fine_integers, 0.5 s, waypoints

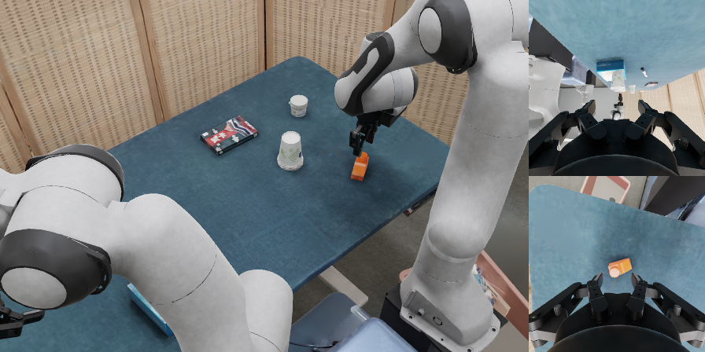R 397 -404 94, 0 0 -100, -29 96 -1, 58. L 379 470 207, -3 -91 -42, 100 -3 0, 85. Camera -332 454 1088, 57 -41 -71, -59 -80 -1
39658,-40411,9445,-4522,31058,-78,5756,37911,47007,20685,15498,15026,-9921,8499

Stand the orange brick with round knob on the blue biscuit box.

39983,-41109,7038,-4671,31036,-79,5800,37907,47006,20683,15496,15025,-9925,8500
